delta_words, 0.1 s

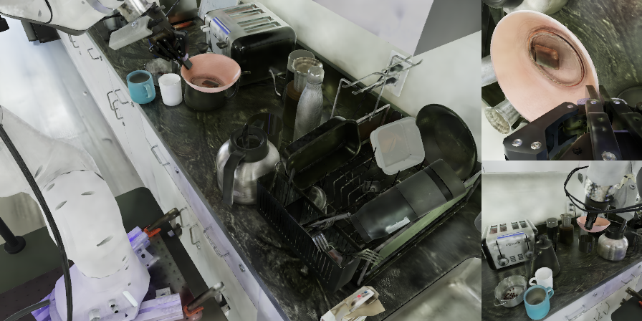R -141 521 868, 53 85 0, -79 49 37, 6. Camera 775, 0 71 70, 100 0 0

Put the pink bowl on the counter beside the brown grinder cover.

R right 6 down 64 near 1 tipnear 2 cw 1 tipleft 4 close 6
